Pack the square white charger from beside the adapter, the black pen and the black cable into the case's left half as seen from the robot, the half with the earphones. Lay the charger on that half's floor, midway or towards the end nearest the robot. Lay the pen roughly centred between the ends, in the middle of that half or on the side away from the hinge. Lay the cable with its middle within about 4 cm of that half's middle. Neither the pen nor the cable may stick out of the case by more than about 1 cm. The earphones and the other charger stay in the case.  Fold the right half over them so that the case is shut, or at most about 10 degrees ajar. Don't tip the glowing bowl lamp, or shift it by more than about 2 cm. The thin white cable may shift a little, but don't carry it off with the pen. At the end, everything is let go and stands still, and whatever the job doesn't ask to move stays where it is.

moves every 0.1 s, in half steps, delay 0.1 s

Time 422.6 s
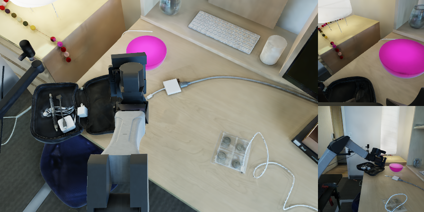C560 R473671369476542587597513520057

R503600476482502495500
R505598478482502495500
R507594478482502495500
R505588478484502497500
R505586478484502497500
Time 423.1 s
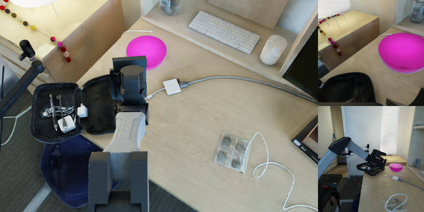C560 R474676368477545586597513520057

R505586478484502497500
R503588476484502497500
R503586478484502497500
R503580478484502497500
R503574478486502497500
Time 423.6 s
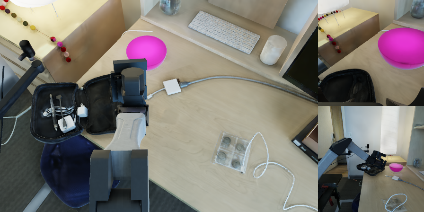C560 R474680368477547585597513519057

R503568480488502497500
R503566480488502497500
R503566480488502497500
R503566478488502497500
R503560478488502497500
R501542484490500497500
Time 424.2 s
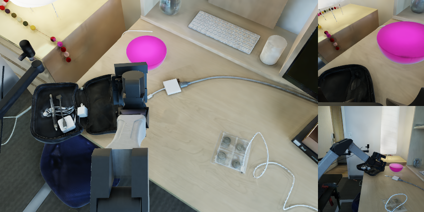C560 R474685366478550584597514518057

R500514496
R498496500
R498492502
R498492502
R500492502
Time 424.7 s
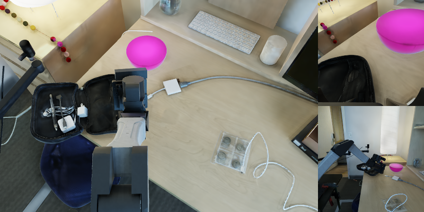C560 R474690365478553582598513518057

R500492504
R500492504
R500490504
R500490504
R500490504
R500490504
R500490504
R500490504
R500492504
R500490504
R500492504
R500492504
R500492504502500500460
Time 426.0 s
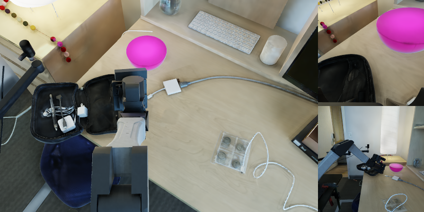C560 R474690365478553582598513518057

R500492504502500500460
R500492504502500500460
R500494502502500500480
R498494502502500502494
R500494502502500502494
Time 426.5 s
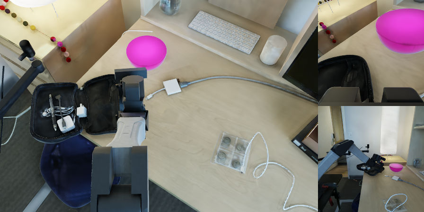C560 R474690365479553582598512517006

R500494502502500502494
R498496502
R498496502
R498496502
R500496500
hold
R504486500502500492494
R508476500503500482494
R512458501508502469494
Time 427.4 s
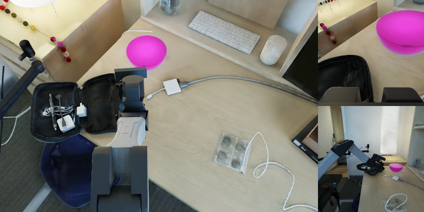C560 R474689365479552582598512518006

R512438503512502459494
R514426503513502451495
R516426503513502449495
R512432499513504447495
R510436497513504445495
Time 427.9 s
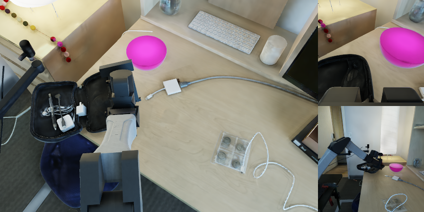C560 R474680366488551585597489520006

R506434494513506445495
R501434490511506445495
R499440488509506445495
R497444486509508445495
R493446484509508443495
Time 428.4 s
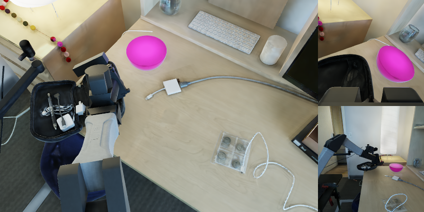C560 R470669366500545589591462519006

R489446483509506443495
R491456485507506451495
R495466486506506460495
R505482488502506472495
R513492489499506480495
